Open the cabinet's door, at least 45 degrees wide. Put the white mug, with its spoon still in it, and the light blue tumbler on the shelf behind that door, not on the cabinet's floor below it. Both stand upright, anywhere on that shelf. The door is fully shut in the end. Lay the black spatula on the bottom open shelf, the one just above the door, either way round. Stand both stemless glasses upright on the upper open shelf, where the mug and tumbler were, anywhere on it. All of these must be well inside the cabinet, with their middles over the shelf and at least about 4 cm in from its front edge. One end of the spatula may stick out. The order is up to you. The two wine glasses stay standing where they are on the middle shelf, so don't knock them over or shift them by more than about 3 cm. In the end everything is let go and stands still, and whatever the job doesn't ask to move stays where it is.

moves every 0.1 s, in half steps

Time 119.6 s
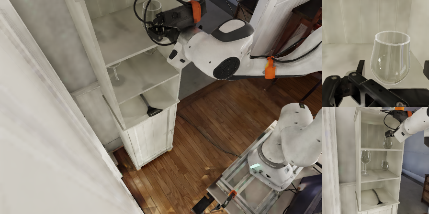C558 R499609413451518585587501549088e644594329

R557500439502506498500
R552518444504506499500
R547536445504508499500
R544550442504510499500
R531566454503512503500
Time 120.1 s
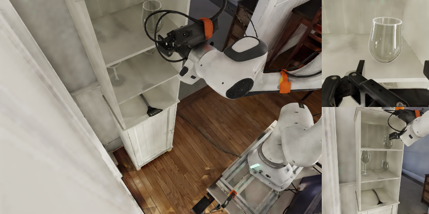C558 R507615401453518586588499548088e653596326

R518576467505514505500
R508584483507514506500
R501558494507512506500
R492558500509512506500
R485560503510512509500
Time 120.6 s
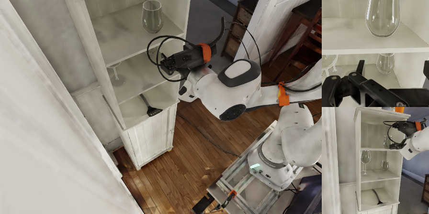C558 R510630397458518589590498543088e652596324

R479572501510512509500
R479556503509510506500
R477558503509510506500
R477558503511510507500
R475570502512512509500
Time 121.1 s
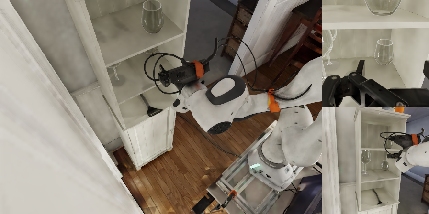C558 R509645395463516592593498537088e644594325

R477554503510508509500
R472558504510508509500
R470560505510510509500
R470570505512512509500
R470554505511508507500
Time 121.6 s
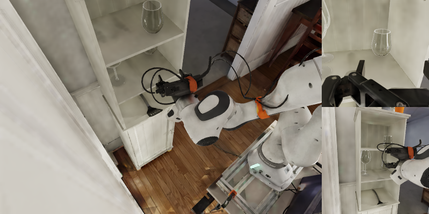C558 R508659395469513594595498531088e632592327

R460554524511510507500
R451548542510514509500
R444548555510518509500
R434538573510520509500
R427526586510520509500
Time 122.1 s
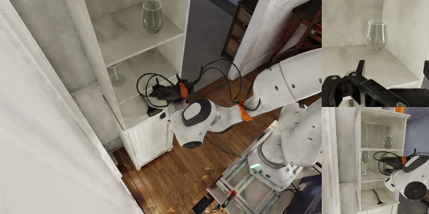C558 R505670402478510597598497522088e616593331

R425512596508520508500
R435502577508516508500
R438496580508516508500
R440492583509516506500
R438490592509518506500
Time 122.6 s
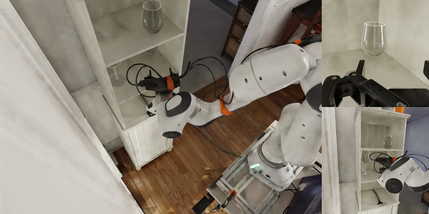C558 R498672415489509599599498511088e602597337

R445490578507514504500
R444492582507514504500
R443492585508516502500
R440492593508518502500
R447494578508516502500
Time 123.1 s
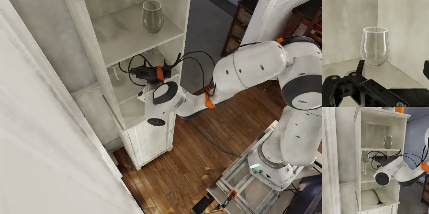C558 R492671429498508600600499502088e592601342

R450498575508516502500
R454498565508516502500
R457498560506514501500
R461498555506514501500e446544537
R466498548506512501500e453542534
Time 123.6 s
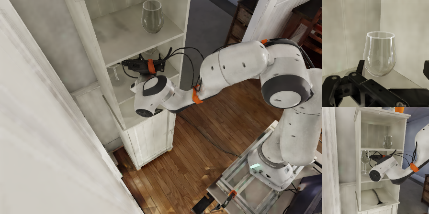C558 R487671439505506600600499495088e584607347

R472498541504512501500
R473498535503510503500
R475498529503508503500
R475498527503508503500
R478498526504508501500
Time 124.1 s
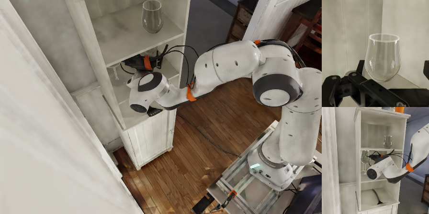C558 R485671444509505599600499492088e581610350

R480498524504508501500
R483500519504508501500
R484500515503506503500
R487500511503506503500
R490500508
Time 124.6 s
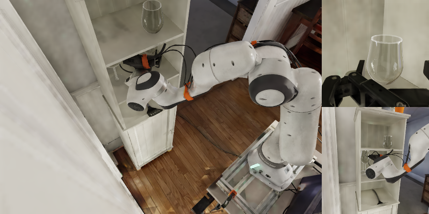C558 R484671446510505599599499490088e579612351

R490500508
R490500508
R490502506
R492502506
R495502503
